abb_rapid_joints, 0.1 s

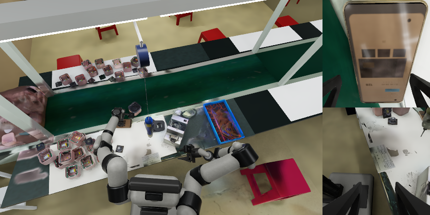R joints 26 151 -3 -144 51 -50 -18, 251 -125 189, -3 86 -51, 100 5 2, 45. L joints -33 29 -27 -63 -48 12 -79, 529 337 32, -5 9 -99, -99 -11 4, 89. Camera -82 -20 1304, 51 3 -86, 8 -100 2
T_ROB_R: MoveAbsJ [25.8,150.6,-3.2,-143.8,50.5,-50.1,-18.2], vmax, fine, tool0;
T_ROB_R: g_MoveTo 44.9;
T_ROB_L: MoveAbsJ [-32.9,28.8,-26.6,-63.2,-48.5,12.0,-78.7], vmax, fine, tool0;
T_ROB_L: g_MoveTo 89.2;

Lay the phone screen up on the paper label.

T_ROB_R: MoveAbsJ [25.0,149.9,-4.6,-144.9,51.4,-49.6,-18.7], vmax, fine, tool0;
T_ROB_R: g_MoveTo 46.0;
T_ROB_L: MoveAbsJ [-33.2,27.9,-25.7,-61.5,-49.3,11.6,-77.6], vmax, fine, tool0;
